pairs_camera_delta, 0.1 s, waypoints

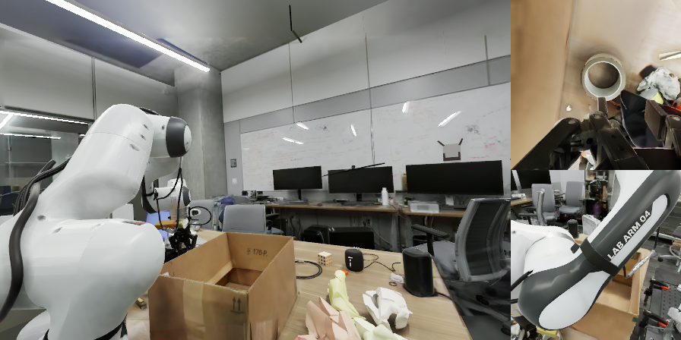R -319 388 943, 14 99 -5, -97 15 19, 40. Camera 538, -6 -100 3

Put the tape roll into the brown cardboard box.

position x=-4 y=+31 z=+11 rotation rx=+1.2 ry=-1.1 rz=-0.1 grip=+1
